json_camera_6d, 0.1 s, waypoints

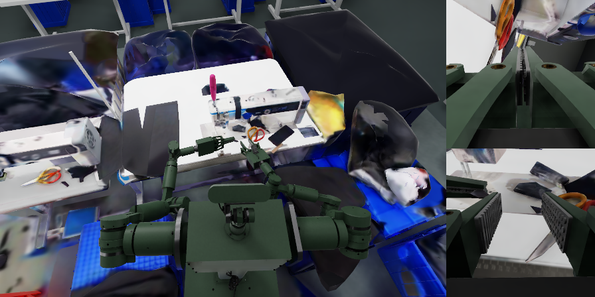R 128 -36 1346, -32 -52 80, 94 -30 18, 41. L 52 -53 1372, 92 -25 29, -1 -77 -64, 1. Camera 1182, -1 -55 -83
{"right": {"position": [0.128, -0.036, 1.346], "rotation": [-0.143, -0.803, -0.579, 0.938, -0.297, 0.179], "gripper": 0.041}, "left": {"position": [0.052, -0.053, 1.372], "rotation": [-0.380, -0.587, 0.714, -0.012, -0.769, -0.639], "gripper": 0.001}}

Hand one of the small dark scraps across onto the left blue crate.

{"right": {"position": [0.173, -0.038, 1.355], "rotation": [-0.032, -0.836, -0.547, 0.998, -0.059, 0.032], "gripper": 0.073}, "left": {"position": [-0.025, -0.024, 1.349], "rotation": [-0.378, -0.595, 0.709, -0.007, -0.764, -0.645], "gripper": 0.000}}
